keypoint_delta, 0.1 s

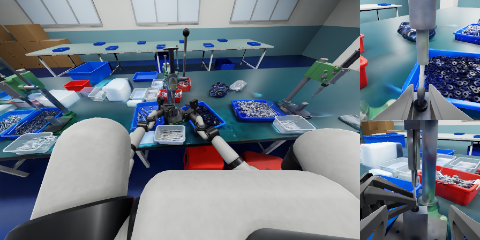R 14 409 506, -60 -5 80, 80 0 60, 60. L -55 451 568, 79 3 62, 62 0 -79, 14. Base. Camera 574, -1 72 69, 100 1 0

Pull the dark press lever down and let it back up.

R507475495500500501509499503 L500500500497500504503500496 B500500500
